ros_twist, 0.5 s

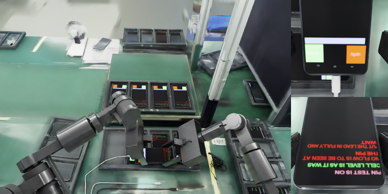R 546 -63 52, 0 70 -72, 100 1 1, 74. L 544 28 68, -2 -28 -96, -100 -1 2, 82. Camera 23 47 914, 71 -2 -71, 0 -100 3

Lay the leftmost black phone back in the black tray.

right_twist: {linear: {x: 0.000, y: 0.000, z: 0.000}, angular: {x: 0.00, y: 0.00, z: 0.00}}
right_gripper: {position: 0.061}
left_twist: {linear: {x: -0.005, y: -0.036, z: -0.010}, angular: {x: 0.19, y: -0.01, z: -0.02}}
left_gripper: {position: 0.090}
